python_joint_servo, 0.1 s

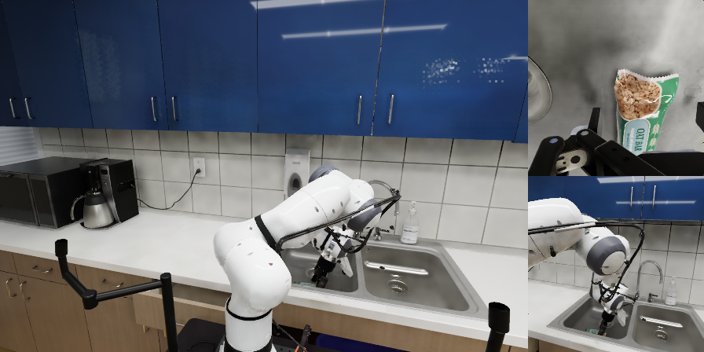R joints -46 62 31 -99 -18 141 -114, 578 -107 75, -8 35 -93, -98 -18 2, 87. Camera -513 -185 878, 93 27 -25, 27 -96 0
arm.servo_j([-0.810, 1.090, 0.540, -1.724, -0.310, 2.461, -1.996])
arm.gripper.move(0.087)

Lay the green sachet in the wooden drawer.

arm.servo_j([-0.805, 1.089, 0.536, -1.730, -0.328, 2.487, -1.988])
